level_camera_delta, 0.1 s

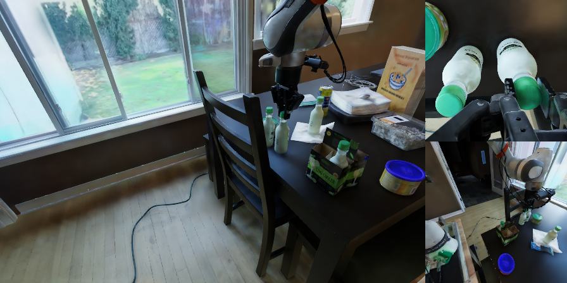R 224 330 655, 2 100 0, 39 -1 -92, 26. Camera 494, -4 54 84, 100 8 0

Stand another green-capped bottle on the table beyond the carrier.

R496507500501501502488
